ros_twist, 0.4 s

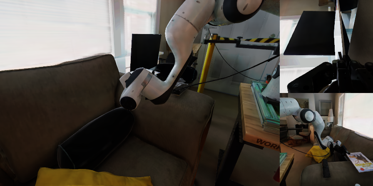R 671 110 495, 41 -91 1, 6 2 -100, 4. Camera 235 795 756, 49 -77 -41, -84 -54 1

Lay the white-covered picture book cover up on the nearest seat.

twist: {linear: {x: 0.000, y: 0.001, z: 0.002}, angular: {x: 0.00, y: 0.00, z: 0.00}}
gripper: {position: 0.000}
